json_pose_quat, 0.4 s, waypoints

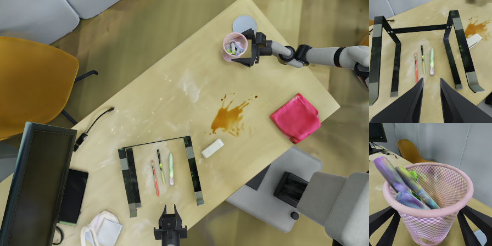R 507 -341 77, 88 44 -18, 45 -89 0, 84. L 439 275 177, 41 -65 -64, -85 -53 -1, 26. Camera 502 70 1200, 3 -6 -100, -88 -48 0
{"right": {"position": [0.507, -0.341, 0.077], "rotation": [0.148, -0.748, -0.176, -0.623], "gripper": 0.084}, "left": {"position": [0.439, 0.275, 0.177], "rotation": [0.203, 0.790, -0.442, 0.372], "gripper": 0.026}}

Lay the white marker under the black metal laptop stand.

{"right": {"position": [0.511, -0.429, 0.080], "rotation": [0.070, -0.761, -0.087, -0.639], "gripper": 0.077}}
